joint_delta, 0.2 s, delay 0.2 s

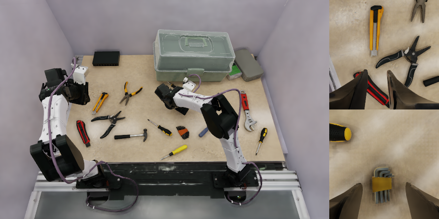R joints 44 125 90 -44 45 77, 384 -85 34, 54 -44 -72, -63 -78 0, 63. L joints 20 81 68 -41 22 28, 338 377 185, 62 -17 -77, -26 -96 0, 30. Camera -161 15 972, 48 -1 -88, -1 -100 0

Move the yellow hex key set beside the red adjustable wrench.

R503519479552498486501 L500500500500500500499
